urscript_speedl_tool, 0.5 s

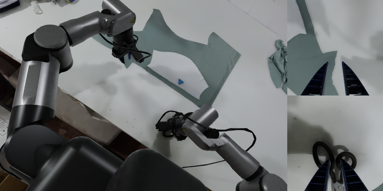R 319 848 57, 0 100 0, -4 0 100, 24. L 72 804 385, 18 97 -18, -71 0 -70, 32. Camera 877, 19 95 24, 98 -20 0

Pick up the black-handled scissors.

speedl(in_tool([-0.057, -0.171, -0.039, 0.00, 0.00, -0.60]), a=5) # right
rq_move(255) # right
speedl(in_tool([0.000, 0.000, 0.000, 0.00, 0.00, 0.00]), a=5) # left
rq_move(177) # left
